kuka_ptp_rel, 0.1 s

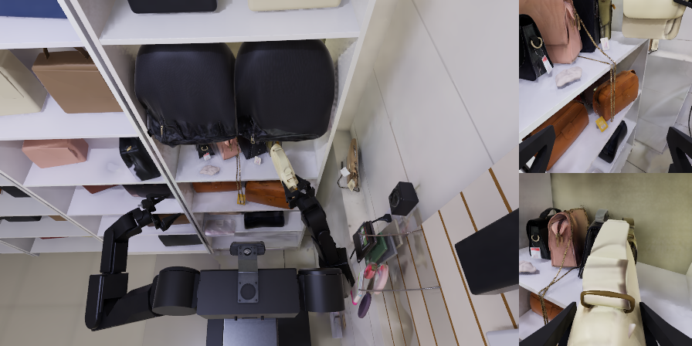R joints -15 21 9 -136 -27 -2 56, 401 -147 479, 91 42 -6, 42 -90 10, 52. L joints -6 -52 17 101 73 -56 -34, 348 305 403, 53 -83 -17, -84 -54 -4, 94. Camera -140 -46 1446, 51 1 -86, -2 -100 -2

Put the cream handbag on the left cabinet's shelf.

R: PTP_REL {A1 0.06, A2 -0.30, A3 0.19, A4 -0.42, A5 -1.95, A6 1.96, A7 0.54}
R: GRIP(12.3)
L: PTP_REL {A1 1.55, A2 -2.16, A3 -1.90, A4 -1.44, A5 2.07, A6 -3.79, A7 0.55}
L: GRIP(91.3)
